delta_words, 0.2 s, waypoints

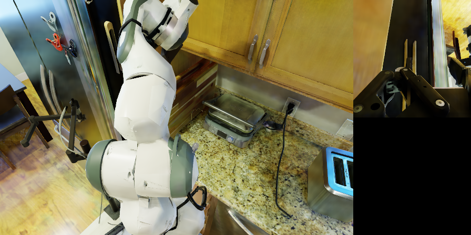R -174 450 784, -61 74 28, -38 4 -92, 52. Camera 1051, -1 70 71, 100 1 0

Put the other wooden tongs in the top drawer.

R left 21 up 64 away 16 tipaway 7 cw 9 tipleft 14 open 1
